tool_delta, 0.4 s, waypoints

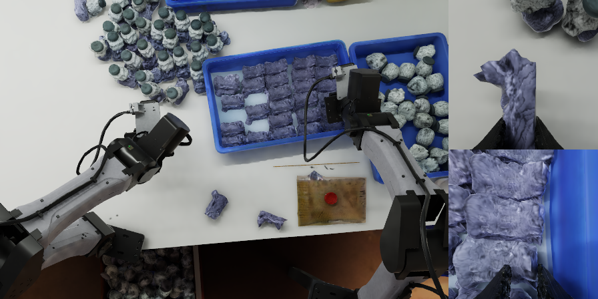R 294 908 329, 3 83 55, 97 -15 17, 22. L -178 876 227, -16 84 52, 99 9 14, 18. Camera 952, 0 98 21, 100 0 0

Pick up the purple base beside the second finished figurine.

R509500490498503499501 L490522473503506544486
